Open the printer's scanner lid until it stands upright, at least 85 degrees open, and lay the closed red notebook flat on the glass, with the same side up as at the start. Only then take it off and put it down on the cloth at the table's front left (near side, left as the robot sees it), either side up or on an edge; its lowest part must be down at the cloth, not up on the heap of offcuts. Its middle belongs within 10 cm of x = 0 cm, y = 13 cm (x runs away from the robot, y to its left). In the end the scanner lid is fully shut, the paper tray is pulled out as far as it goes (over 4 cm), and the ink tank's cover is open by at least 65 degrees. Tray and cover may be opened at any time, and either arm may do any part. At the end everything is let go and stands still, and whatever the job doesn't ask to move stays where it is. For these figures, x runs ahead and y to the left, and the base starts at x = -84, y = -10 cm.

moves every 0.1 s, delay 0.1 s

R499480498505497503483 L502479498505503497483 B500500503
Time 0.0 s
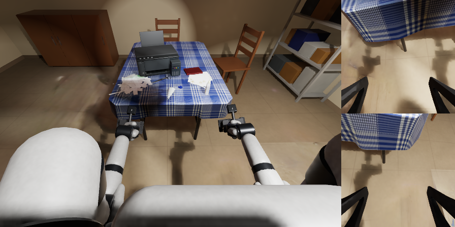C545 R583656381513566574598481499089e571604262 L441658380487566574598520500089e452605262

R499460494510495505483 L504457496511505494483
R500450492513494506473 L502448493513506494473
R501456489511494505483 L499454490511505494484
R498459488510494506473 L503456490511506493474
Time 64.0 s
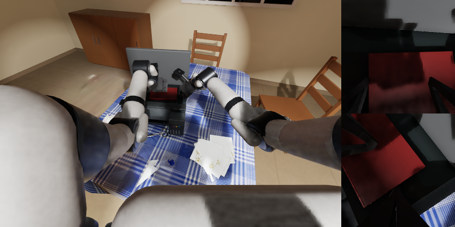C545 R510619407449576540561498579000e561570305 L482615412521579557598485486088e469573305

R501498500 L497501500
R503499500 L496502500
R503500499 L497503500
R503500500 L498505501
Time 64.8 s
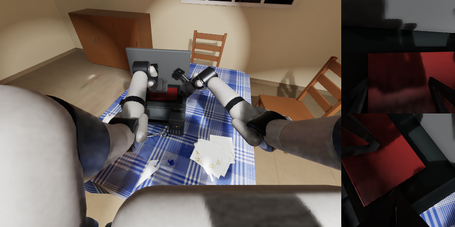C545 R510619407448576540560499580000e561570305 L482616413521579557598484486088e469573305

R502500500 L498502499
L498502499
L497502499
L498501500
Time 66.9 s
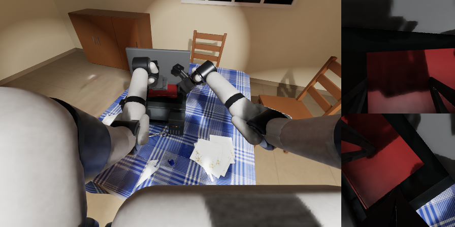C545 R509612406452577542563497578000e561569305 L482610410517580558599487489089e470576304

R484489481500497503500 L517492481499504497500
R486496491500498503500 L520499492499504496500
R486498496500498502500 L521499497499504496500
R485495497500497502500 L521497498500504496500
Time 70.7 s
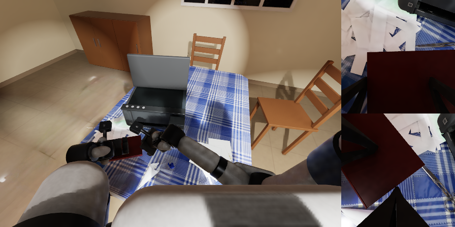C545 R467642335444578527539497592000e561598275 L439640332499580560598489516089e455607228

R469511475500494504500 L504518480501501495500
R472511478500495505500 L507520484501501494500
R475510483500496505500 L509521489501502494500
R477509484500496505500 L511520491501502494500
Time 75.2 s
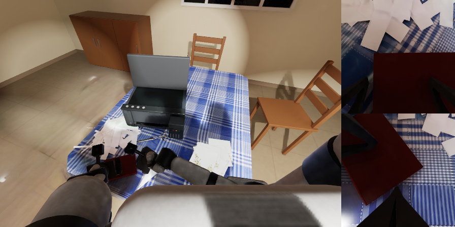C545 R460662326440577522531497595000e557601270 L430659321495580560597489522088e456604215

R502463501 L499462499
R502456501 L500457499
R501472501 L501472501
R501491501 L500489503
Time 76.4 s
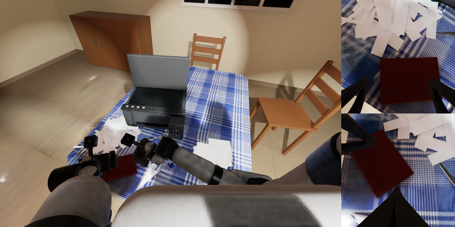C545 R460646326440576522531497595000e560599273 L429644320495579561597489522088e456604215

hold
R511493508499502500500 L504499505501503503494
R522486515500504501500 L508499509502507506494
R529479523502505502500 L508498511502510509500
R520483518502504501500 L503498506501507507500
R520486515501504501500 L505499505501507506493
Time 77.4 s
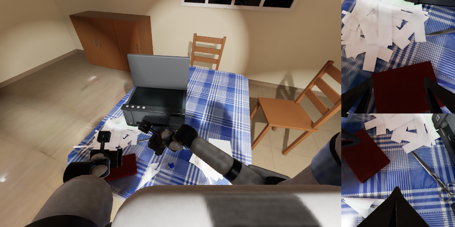C545 R476637336440575527540499592000e571597272 L436644327496576565600503503074e447601215

R523483517501505502500 L506498509502509508492
R529478524502506502500 L509498511503510509500
R519485514501503501500 L504498507502507506500
R519486514501504501500 L504497508502507506493
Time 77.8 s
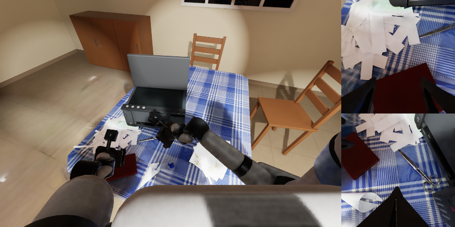C545 R485632342441574531545499589000e575596272 L439644330496574567599511493066e442599216

R523481517501505502500 L506498510502509508493
R529478522502506502500 L509499512502510509500
R519486513501503501500 L503499508502507507500
R519486514501503501500 L503498508502507507493
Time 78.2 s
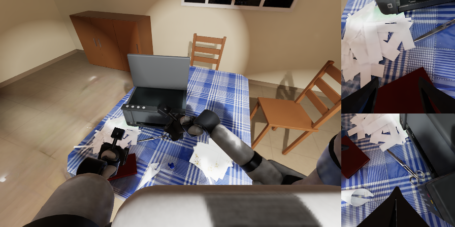C545 R494626348441573535551500586000e579595272 L443644333498572569596520482058e437596219

R523481517501504502500 L505499509502509508493
R530477523503506502500 L508498511503510508500
R518484514502504501500 L502498509502506506500
R515485516502504501500 L504499508502507507493
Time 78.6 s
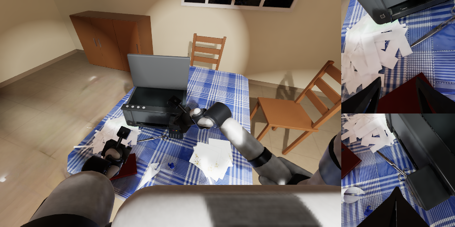C545 R503621354442572539555500583000e583594272 L445643337499570572592529473051e432594222

R518482522503504503500 L505498510502509509492
R523476530504506504500 L507498512502510509500
R513483518503504502500 L502496509502506506500
R507484519504503503500 L503497509503507506493
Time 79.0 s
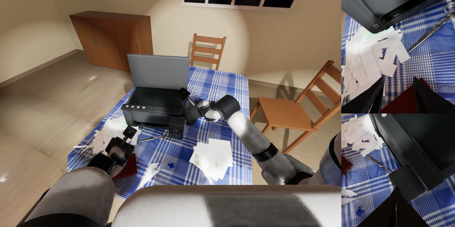C545 R511616362443569544561500580000e584593273 L448643340500568573586538465043e428591226

R510482528506504505500 L506499510503509508493
R513477536507506506500 L508498511502510509500
R508484524505504503500 L503496509502507507500
R504483523505503504500e498496508 L503496510502507506493
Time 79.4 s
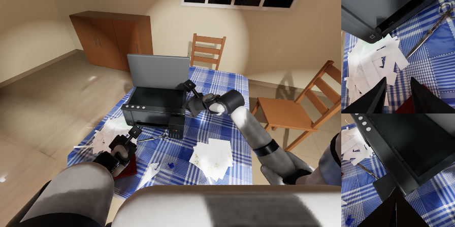C545 R515611371442564550565499576000e583592275 L451643343502566575578546457035e425588231

R508481530506505505500 L506500510502509508493
R515477538508507505500 L508499511503510509500
R509481526507505504500 L504497509502507506500
R508482525506505504500 L504498509501507506492
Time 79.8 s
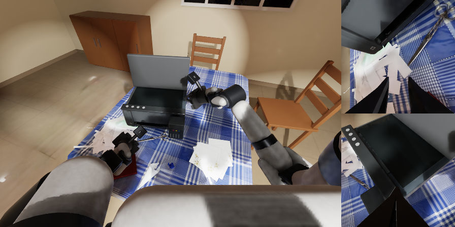C545 R518606381441558557569499573000e581591278 L454643347504564577569555452028e422586236

R511481530506506504500 L507499510502509507492
R515478537507507505500 L508499511502511508500
R509480526507505503500 L503498508501507506500
R509481525506505503500 L504498508501507506493
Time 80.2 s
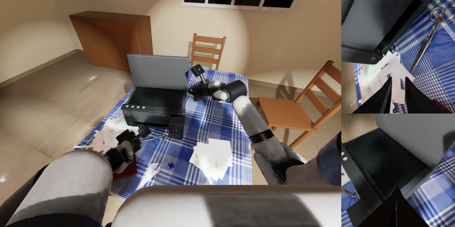C545 R521601391442551564573499568000e578591281 L457642351507562578558561446019e421585240

R512480531507506504500 L507499509502509508493
R516477537508507505500 L508500510502511509500
R510481525506505503500 L503498509502507506500e496491512
R510481525506505503500 L504498509501507506496
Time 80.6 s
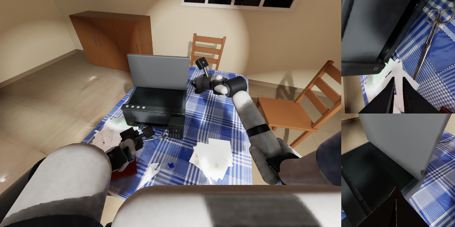C545 R525596401443543570577499564000e575589285 L460642354510561579546567442012e420583244

R513479531507506504500 L505498510502509508500
R517477536507508504500 L507498512503510508500
R510480524506505502500 L504499508501506505500
R508480525506505502500 L505502509501506506496
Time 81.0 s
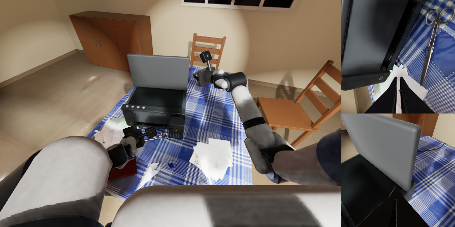C545 R529591411445536576581500559000e571586290 L462642358512560579533573440005e420581249

R511481532507506503500 L506503512501509509500
R514479535507507504500 L506504513501510509500
R505480535506505503500 L504504519503510511500
R498482538505504502500 L503510522503511514500
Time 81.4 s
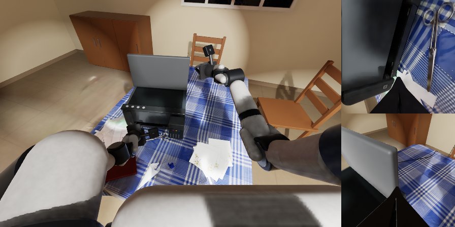C545 R532587423449529581585501553000e566580296 L464644362514559579517577439000e421581253

R495486525503503501500 L503508514501507509500
R489486519 L503506516501507510500
R487489520 L503510521502510514500
R483492516 L501508515501507509500
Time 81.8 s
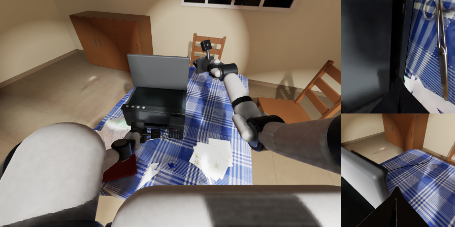C545 R530585432450527583586502551000e560570303 L465648369514559579497580440000e424582259

R479489508 L501500506500503502500
R481490500501500499500
R482489494500499498500
R482492481498498497500
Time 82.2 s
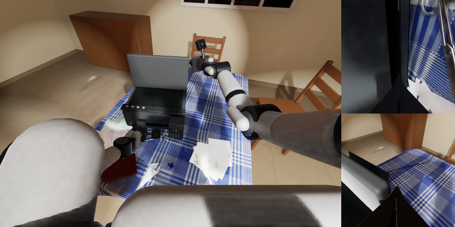C545 R525585434453529583587501549000e556566306 L465649372514559579490581442000e426583262

R480494470496496497500
R480497464495494498500
R481502463493494497500
R481502468494494498500
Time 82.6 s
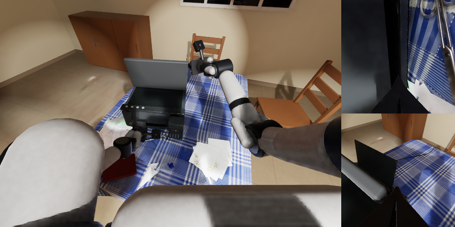C545 R524586423454539580586499551000e561575300 L465650371515560579490580441000e426583262

R482506469495494499500
R482510467494494498500
R482509469495494498500
R483513472495495499500
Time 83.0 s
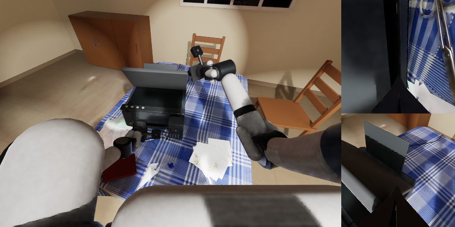C545 R522591412454549574584498554000e566581296 L465650371515560579490580441000e426583262

R484518471495495499500
R485517473495496499500
R486521476496497499500
R489521480497498499500
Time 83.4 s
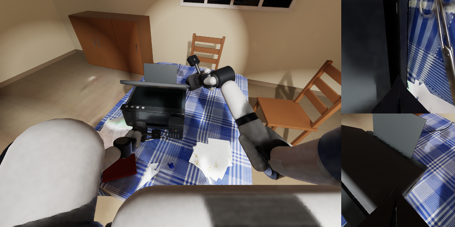C545 R519599402453556568582499558000e569585291 L465650371515560579490580441000e426583262

R495523482496499498500
R501515490
R502511494
R501510496500501498500
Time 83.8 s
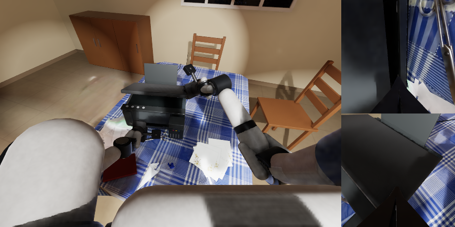C545 R516606396452560564580501560000e569588288 L465650371515560579490580441000e426583262

R501513495
R501509497500501498500
R502508498
R502506499500501498500
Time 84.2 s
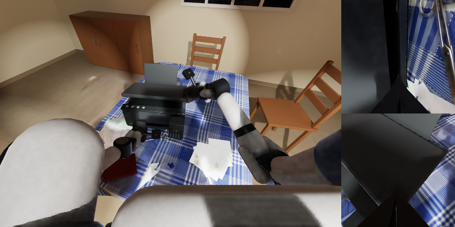C545 R515611393452562562580502560000e569589287 L465650371515560579490580441000e426583262

R502506499
R502507499
R503508499500501498500
R503506500
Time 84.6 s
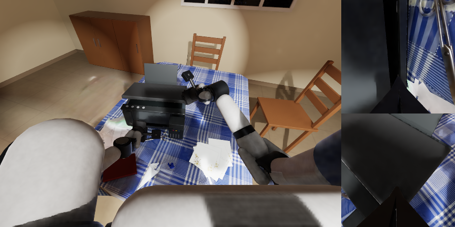C545 R515613392452563562580502560000e569590286 L465650371515560579490580441000e426583262

R503502502
R503500502
R503500502
R503499502
R503500502
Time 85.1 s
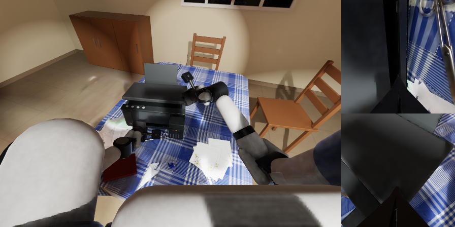C545 R515614392453563561580502560000e569590286 L465650371515560579490580441000e426583262

R502499502
R501499501
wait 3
R500502500
R500505500
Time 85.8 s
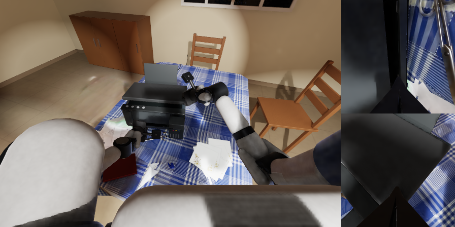C545 R515614392454563562580500559000e569590286 L465650371515560579490580441000e426583262

R500505499499500500500
R501506499
R500506499498500499500
R500506499
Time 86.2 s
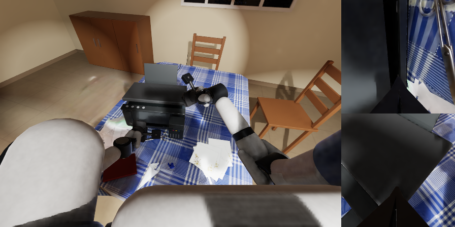C545 R515616392454563562580500559000e569591285 L465650371515560579490580441000e426583262

R499505499
R499504500
R500504500
R499505499
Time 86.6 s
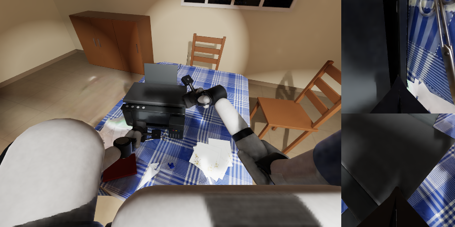C545 R516619392455564561581500559000e569591285 L465650371515560579490580441000e426583262

R499506499499500500500
R499505499
R499505499
R498505499499500499500
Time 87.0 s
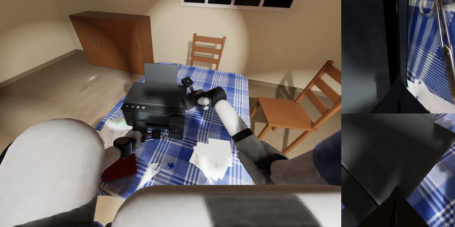C545 R516621392455565561581500559000e569591285 L465650371515560579490580441000e426583262

R498505499
R499507499
R500500500500500500500
R500500500
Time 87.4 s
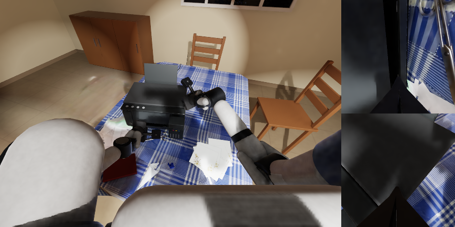C545 R516621392455565561581499559000e569591285 L465650371515560579490580441000e426583262

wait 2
R505492492501501501500
R510485484502502502500
R517488474504504504500
R520495470506506506500
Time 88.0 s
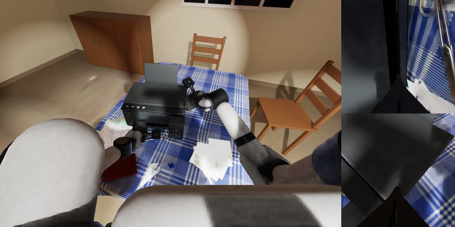C545 R518618388456562564581498558000e571594280 L465650371515560579490580441000e426583262

R515504478503504504500
R510511477503504504500
R511506475507505505500
R510509476505504505500
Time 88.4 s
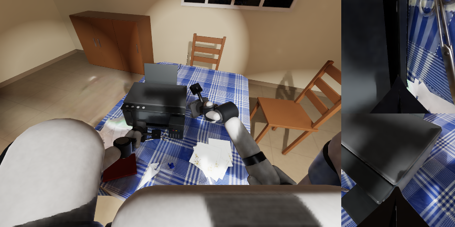C545 R523619379457554572585499552000e574601267 L465650371515560579490580441000e426583262

R507520478501503503500
R504519479502502502500
R502515481
R500517485
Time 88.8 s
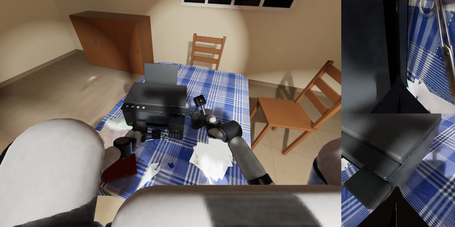C545 R525627369457551575587501549000e575605255 L465650371515560579490580441000e426583262

R496513490
R494512491
R496512491
R497511495
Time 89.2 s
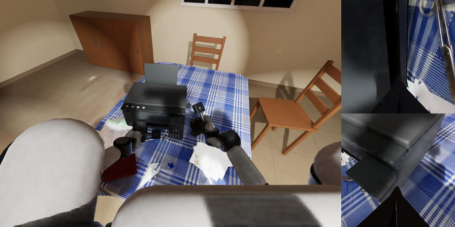C545 R524631365457549576587501549000e575606250 L465650371515560579490580441000e426583262

R495507498
R494504499
R495503500
R494503500
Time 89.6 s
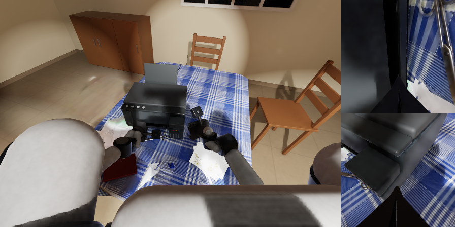C545 R522635364457550575587500549000e574607248 L465650371515560579490580441000e426583262

R494503500
R495502500
R497500501
R499498501
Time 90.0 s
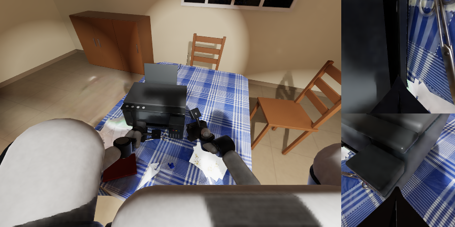C545 R521637363457550575587500549000e573607248 L465650371515560579490580441000e426583262

R499498501
R499497501
R499497501
R499497501
R499498501
R500498501
hold
R497499501
R495499501
R493499501
R494499501
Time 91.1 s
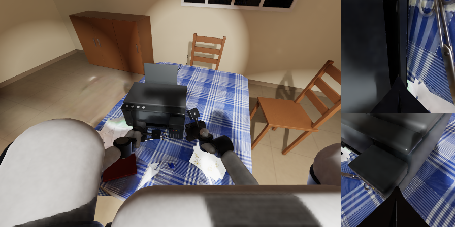C545 R519637363457550575587501549000e572607248 L465650371515560579490580441000e426583262

R494499502
R500500500
R500500500500500500500
hold
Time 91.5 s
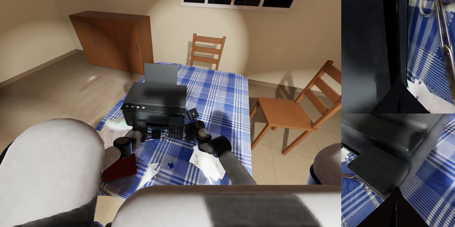C545 R519637364459550576588500548000e571607249 L465650371515560579490580441000e426583262

hold
R498499501
R496499501
R496499500
R496500499
R496499500
R496499500
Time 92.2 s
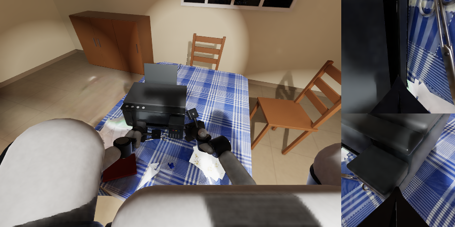C545 R519637364459550576588499547000e571607249 L465650371515560579490580441000e426583262

R496499499
R496499500
R496499500
R496499500
R497499499
R497499499
R497499500
R497499499
R497499499
R496499499
R495498499
R495493497
R495489496
R495488496
R495486496
